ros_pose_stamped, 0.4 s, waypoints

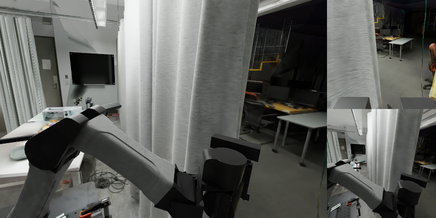R 513 -218 255, 91 41 -1, 41 -91 -1, 7. Camera 134 -440 534, 51 83 -25, 86 -52 3
pose: {position: {x: 0.5134, y: -0.2179, z: 0.2546}, orientation: {x: -0.696, y: -0.147, z: -0.687, w: 0.150}}
gripper: {position: 0.0072}

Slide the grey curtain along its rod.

pose: {position: {x: 0.5276, y: -0.1467, z: 0.2556}, orientation: {x: -0.693, y: -0.156, z: -0.684, w: 0.167}}
gripper: {position: 0.0000}
